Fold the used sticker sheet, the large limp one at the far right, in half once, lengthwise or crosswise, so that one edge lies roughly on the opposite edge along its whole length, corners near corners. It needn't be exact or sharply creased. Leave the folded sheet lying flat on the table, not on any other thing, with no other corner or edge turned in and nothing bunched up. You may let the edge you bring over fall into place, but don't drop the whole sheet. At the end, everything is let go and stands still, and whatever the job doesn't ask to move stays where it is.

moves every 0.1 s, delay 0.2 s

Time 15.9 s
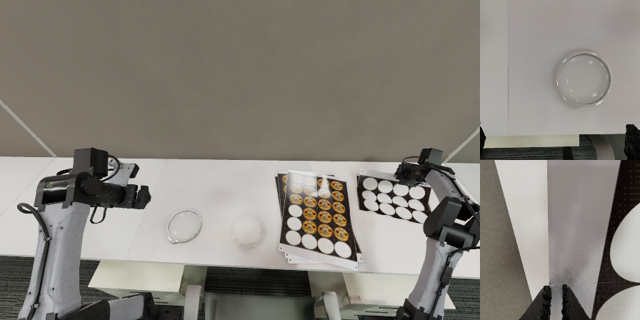C547 R688690405514579560479562424023 L415632337502588548600501494094

R493464473499500500531
R490449463500500500521
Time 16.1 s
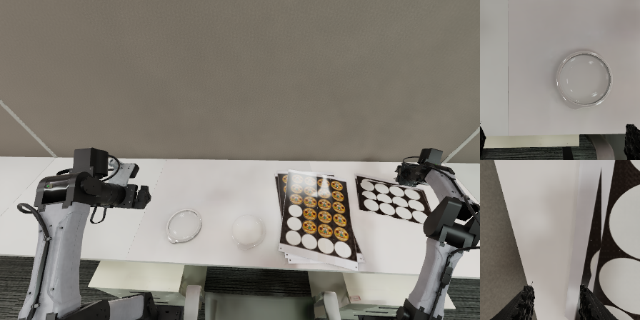C547 R688691404514579559479561423043 L415632337502588548600501494094

R489437452502500499529
R490434447504500498519
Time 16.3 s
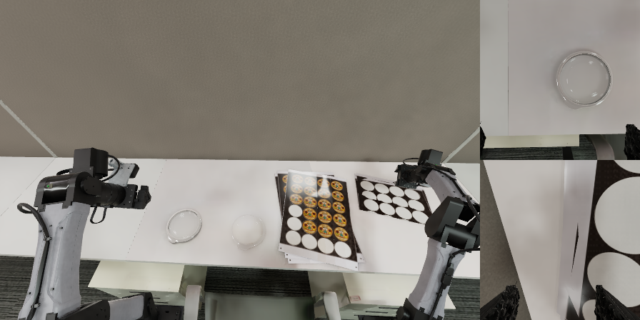C547 R685689399513581557478558421063 L415632337502588548600501494094

R491449452503499498522
R492465464502498499512
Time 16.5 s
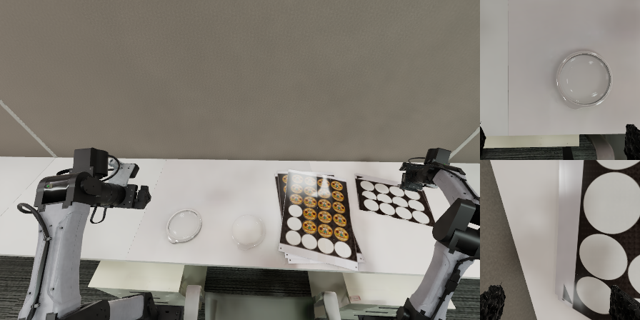C547 R684679391514580558477559423082 L415632337502588548600501494094

R493479475501497499507
R492489480
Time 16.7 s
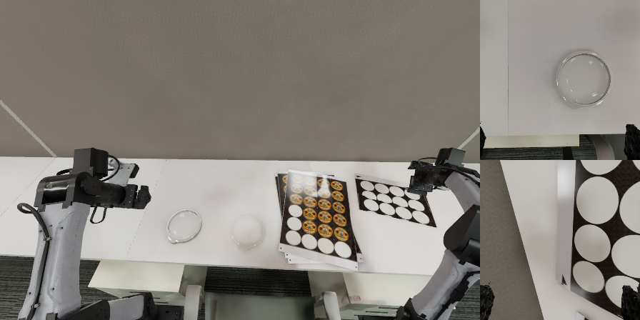C547 R683672385516579559478561424093 L415632337502588548600501494094

R493488482
R494483485502497500500
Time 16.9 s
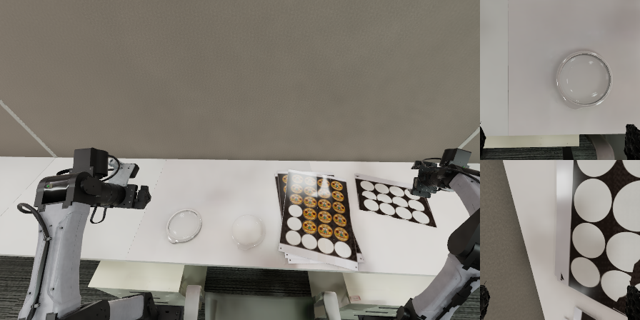C547 R683672382516580558477560423093 L415632337502588548600501494094

R495477484503498499500
R494475482502498499500
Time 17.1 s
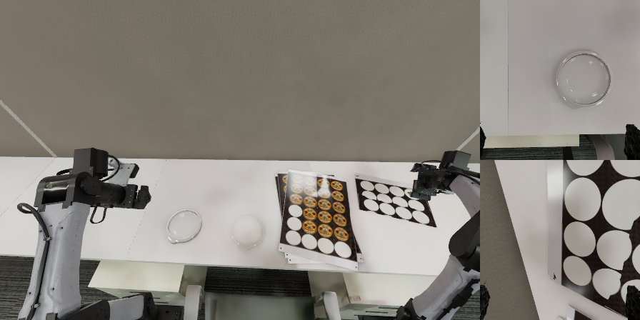C547 R682672380516580557477559423093 L415632337502588548600501494094

R494478486502497500500
R495482490502497500500
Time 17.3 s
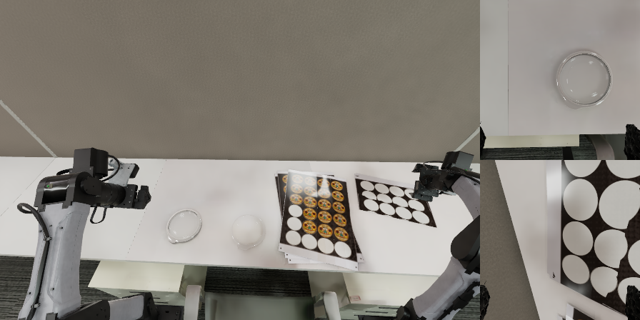C547 R682670378516580558477560423093 L415632337502588548600501494094

R495488492501497500500
R495491493500497501500
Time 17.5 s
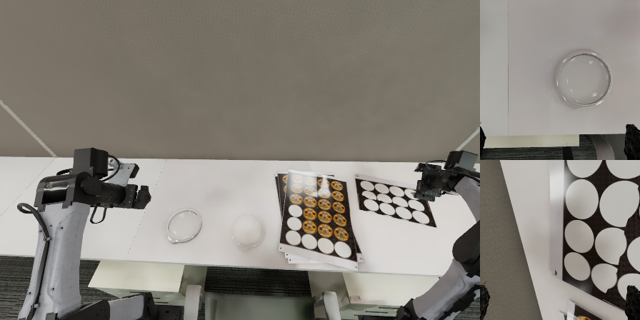C547 R682668377517579559478561424093 L415632337502588548600501494094

R495491494501497501500
R495490494501497500500
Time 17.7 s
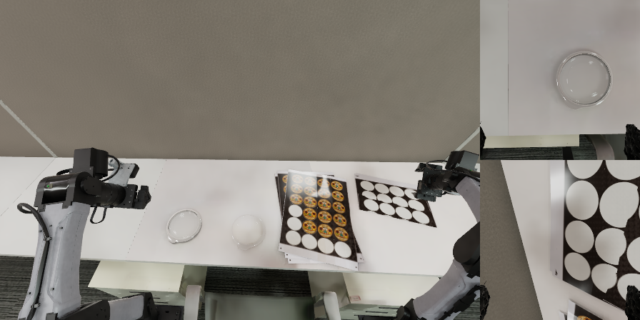C547 R682668377517579558478561424093 L415632337502588548600501494094

R496489495
R497491497
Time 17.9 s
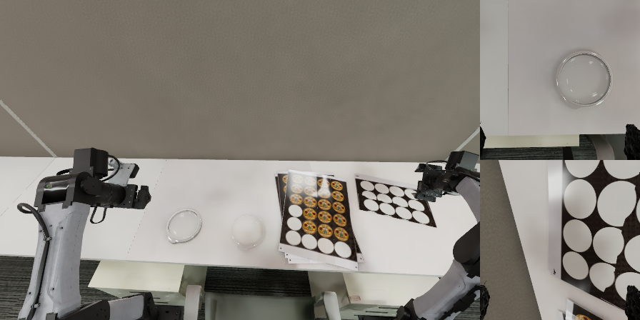C547 R682668376516580558478560423093 L415632337502588548600501494094

R498496499
hold
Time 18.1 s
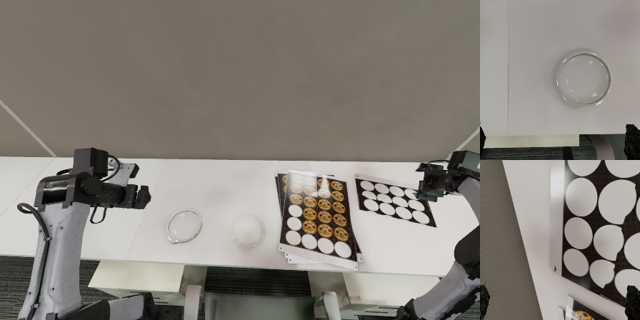C547 R681665376516579560479562424093 L415632337502588548600501494094

R500503500
R500502501
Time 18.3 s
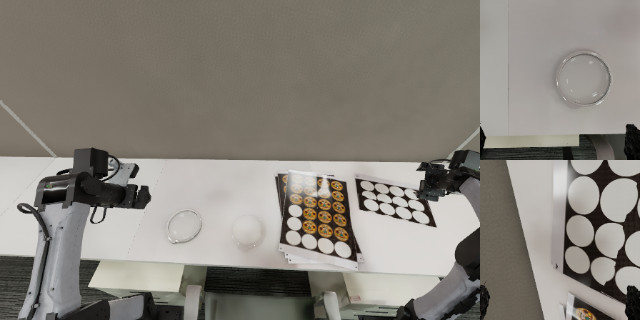C547 R681665376515579560480562424093 L415632337502588548600501494094

R501502501
R501502501
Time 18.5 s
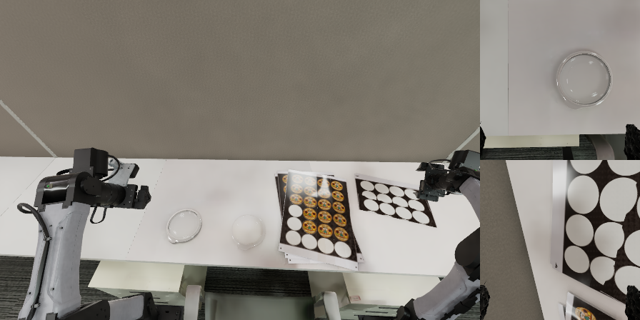C547 R680665376515579560480562424093 L415632337502588548600501494094

R501502501
R501502501
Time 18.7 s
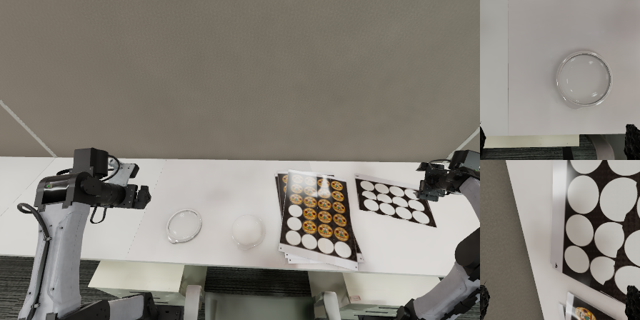C547 R680665376515579560480562424093 L415632337502588548600501494094

R501502501
R501502501
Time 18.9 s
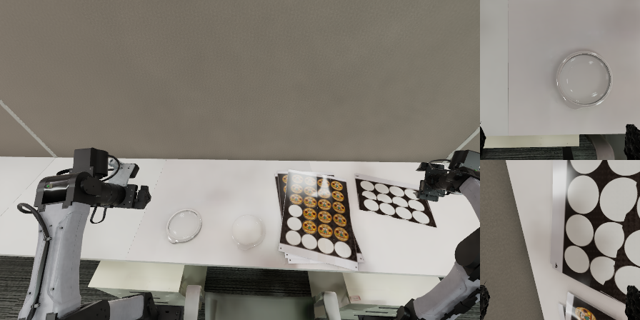C547 R680665376515579560480562424093 L415632337502588548600501494094

R501502501
hold
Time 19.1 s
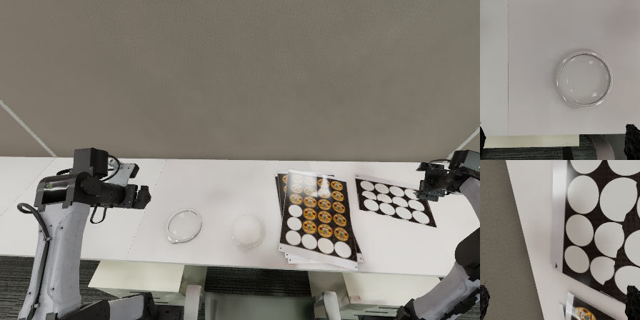C547 R680665376515579560480562424093 L415632337502588548600501494094

hold
hold
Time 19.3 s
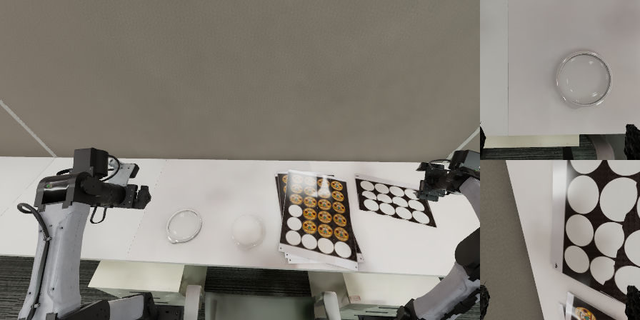C547 R680665376515579560480562424093 L415632337502588548600501494094

hold
hold
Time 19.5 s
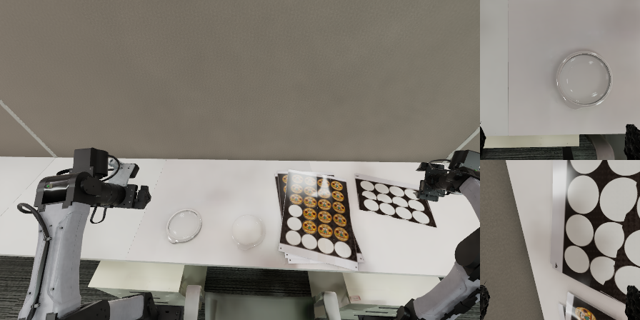C547 R680665376515579560480562424093 L415632337502588548600501494094

hold
hold
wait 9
done
